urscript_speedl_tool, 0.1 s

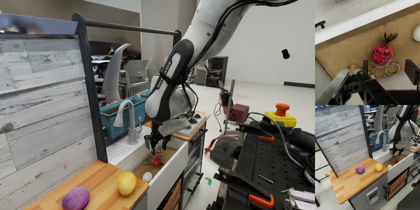R 5 445 628, -4 100 5, -80 -1 -60, 61. Camera 542, 0 34 94, 100 0 0

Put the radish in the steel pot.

speedl(in_tool([0.004, 0.001, 0.074, 0.00, 0.00, 0.00]), a=5)
rq_move(80)
